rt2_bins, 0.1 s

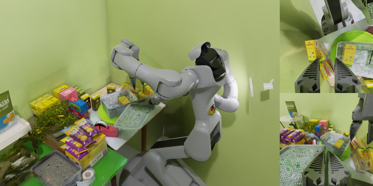R 352 10 237, 80 19 -57, 24 -97 0, 12. L 479 -153 238, 4 -26 -97, 37 90 -22, 65. Camera -368 1018 1163, 48 -67 -56, -81 -58 0

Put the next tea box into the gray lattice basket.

0 128 128 128 128 128 128 255 120 117 126 127 128 130 115
